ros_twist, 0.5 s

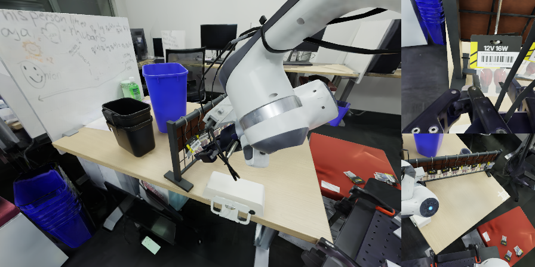R 542 271 132, 69 28 -67, 38 -92 1, 37. Camera 229 513 460, 67 -51 -54, -61 -79 -1

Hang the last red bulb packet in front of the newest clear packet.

twist: {linear: {x: 0.000, y: 0.000, z: 0.000}, angular: {x: 0.01, y: 0.01, z: 0.00}}
gripper: {position: 0.052}
